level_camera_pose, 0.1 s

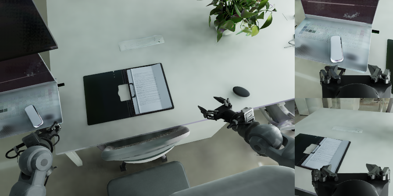R 268 854 384, -42 58 70, 86 1 51, 89. L -449 891 281, -34 68 64, 87 -3 50, 79. Camera 1092, 0 90 43, 100 0 0
R567713346458558570586501551089 L388723320466568564587497550079

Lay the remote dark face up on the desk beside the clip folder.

L376725323462575555582500557068
